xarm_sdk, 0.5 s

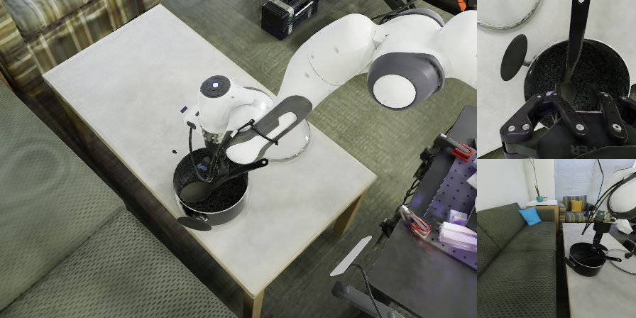R 672 171 160, 0 0 -100, -72 69 0, 50. Camera 233 704 1330, 30 -42 -86, -82 -57 0
arm.set_servo_cartesian([672.4, 170.8, 159.6, 179.8, 0.0, -133.8])
arm.set_gripper_position(476)

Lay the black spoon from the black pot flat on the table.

arm.set_servo_cartesian([671.3, 168.3, 100.1, 179.8, -0.2, -134.7])
arm.set_gripper_position(478)
